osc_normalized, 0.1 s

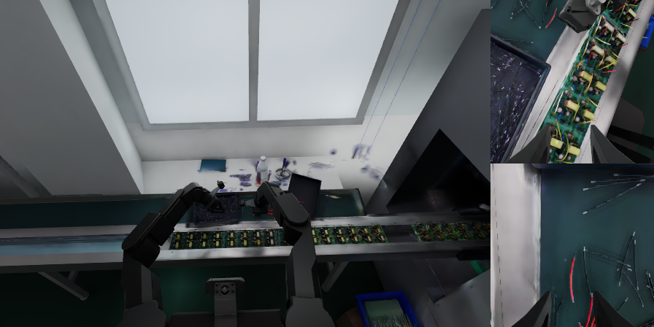R 607 -117 38, 9 18 -98, 99 7 11, 33. L 553 55 150, -9 -61 -79, -80 -43 42, 31. Camera -109 -54 1141, 70 -1 -72, -3 -100 -2

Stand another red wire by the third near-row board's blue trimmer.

[0.000, -0.001, 0.002, -0.002, 0.004, 0.000, 0.32, -0.002, 0.004, 0.008, 0.015, -0.006, -0.003, 0.35]
